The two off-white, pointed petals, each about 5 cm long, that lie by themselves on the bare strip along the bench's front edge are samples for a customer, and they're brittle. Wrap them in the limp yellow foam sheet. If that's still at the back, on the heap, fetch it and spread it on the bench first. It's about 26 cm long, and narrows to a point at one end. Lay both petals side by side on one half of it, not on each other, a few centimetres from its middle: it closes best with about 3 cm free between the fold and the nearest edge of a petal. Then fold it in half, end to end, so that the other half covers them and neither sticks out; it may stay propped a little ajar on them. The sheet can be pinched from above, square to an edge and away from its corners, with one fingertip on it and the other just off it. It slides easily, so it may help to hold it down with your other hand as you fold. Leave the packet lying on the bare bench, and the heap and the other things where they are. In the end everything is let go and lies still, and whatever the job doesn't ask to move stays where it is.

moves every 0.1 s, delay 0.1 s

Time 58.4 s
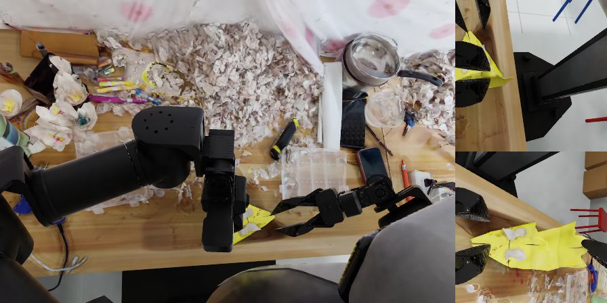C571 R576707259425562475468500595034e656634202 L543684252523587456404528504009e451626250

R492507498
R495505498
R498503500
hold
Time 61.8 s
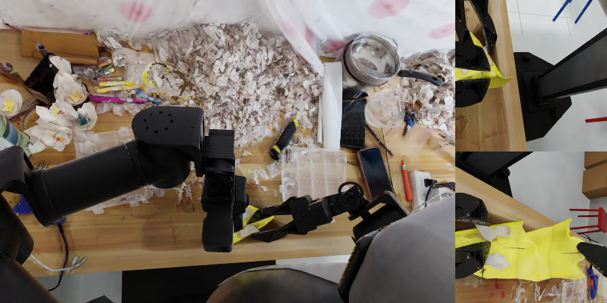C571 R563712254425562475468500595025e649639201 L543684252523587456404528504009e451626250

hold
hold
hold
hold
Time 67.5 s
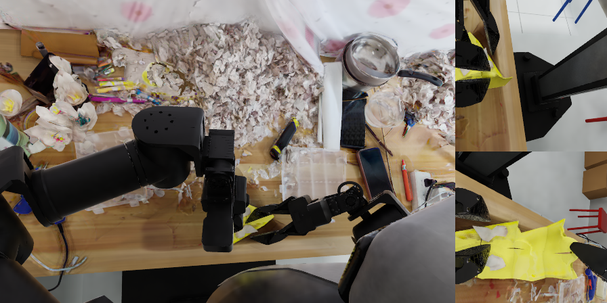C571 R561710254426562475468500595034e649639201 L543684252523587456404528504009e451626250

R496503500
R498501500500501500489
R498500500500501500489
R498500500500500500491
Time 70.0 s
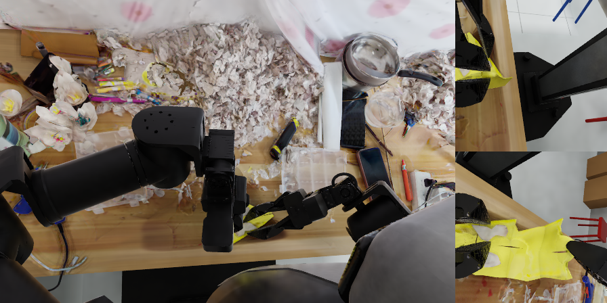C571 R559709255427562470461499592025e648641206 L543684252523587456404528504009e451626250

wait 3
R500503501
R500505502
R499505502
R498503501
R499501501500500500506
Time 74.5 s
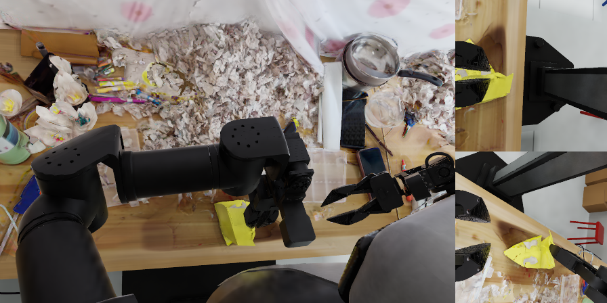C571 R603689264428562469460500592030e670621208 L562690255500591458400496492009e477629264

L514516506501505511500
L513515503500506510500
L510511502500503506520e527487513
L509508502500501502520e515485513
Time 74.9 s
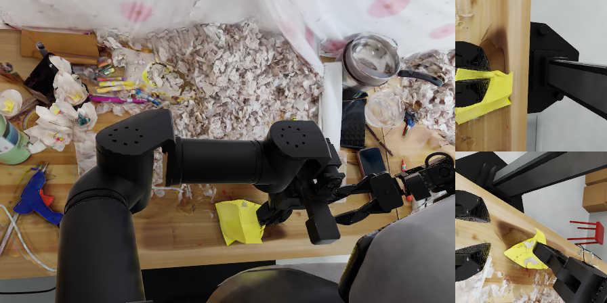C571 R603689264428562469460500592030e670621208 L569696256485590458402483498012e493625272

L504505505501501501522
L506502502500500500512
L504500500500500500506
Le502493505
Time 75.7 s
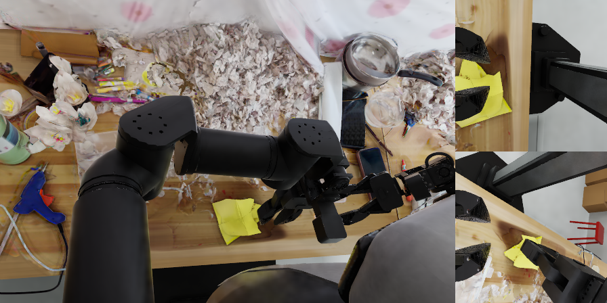C571 R603689264428562469460500592030e670621208 L571697257484590459402482499033e497620275

hold
hold
R500500500500500500510 L499486500
R500500500500500500510 L499471500
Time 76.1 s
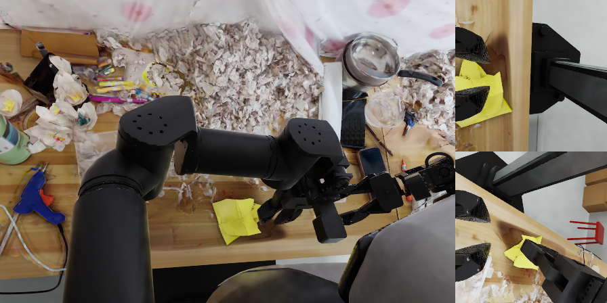C571 R603689264428562469460500592031e670621208 L571697257484590459402482499033e496620276

R500500500500500500519 L477472505501497498510
R500500500500500500514e506493504 L455480508502495497510e442476507
R500500500500500500518e507491504 L437489510503493497518e427473500
R501501499500500499512 L433491511504493497513
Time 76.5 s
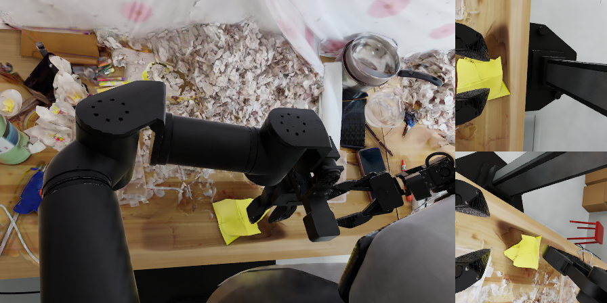C571 R603689264428562469460500592051e671619208 L557686259490591460401486493044e479613276

R499500500500501500514 L433494509503492497518
R499500501500501500509 L436494509502493497512
R500500501500500500509 L446495508502494497514
R500500500500500500506 L456496507502494498509
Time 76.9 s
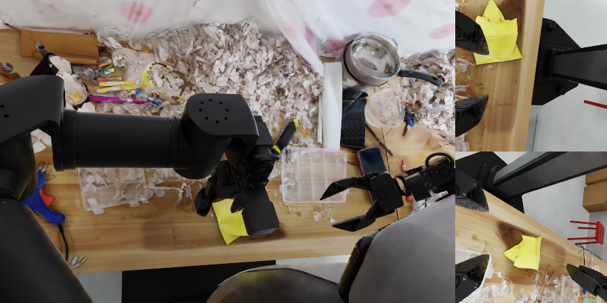C571 R603689264428562469460500592065e672619209 L532685263498592462402491484062e454606269

R500500500500500500505 L471497504502496499508
L481498504
Re503495503 L491498502
Re503495503 L496499502
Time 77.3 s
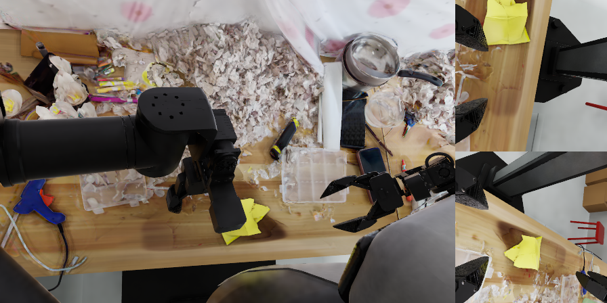C571 R603689264428562469461500592069e672618209 L524684264500593463402492481070e445603263

hold
hold
hold
hold
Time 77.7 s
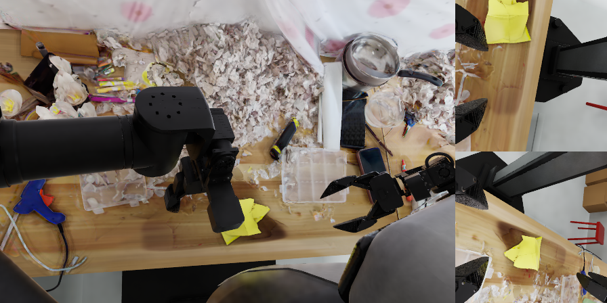C571 R603689264428562469460500592070e673617209 L524684264500593463402492480070e444602263

hold
hold
hold
hold
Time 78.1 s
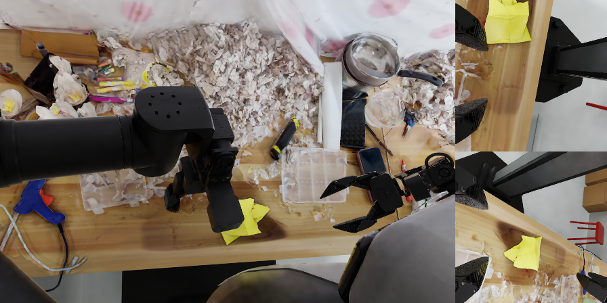C571 R603689264428562469460500592070e673617209 L524684264500593463402492480070e444602263

hold
hold
hold
hold
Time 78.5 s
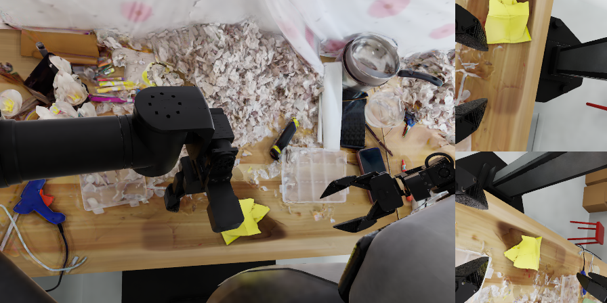C571 R603689264428562469460500592070e673617210 L524684264500593463402492480070e444602263

hold
hold
hold
hold
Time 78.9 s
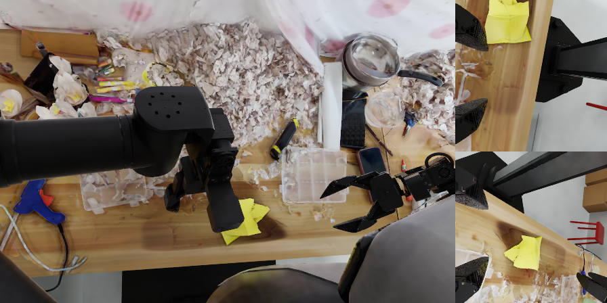C571 R603689264428562469460500592070e673617210 L524684264500593463402492480070e444602263

done
